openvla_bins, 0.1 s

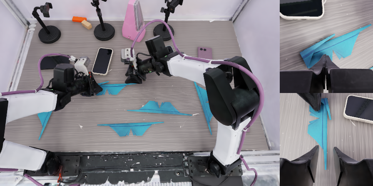R -55 -67 727, -88 23 41, -6 -92 39, 31. L -182 -22 750, 48 -27 83, 87 4 -49, 0. Camera 709, 1 -38 -92

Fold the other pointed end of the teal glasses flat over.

128 130 133 130 131 127 96 128 128 128 128 128 128 0
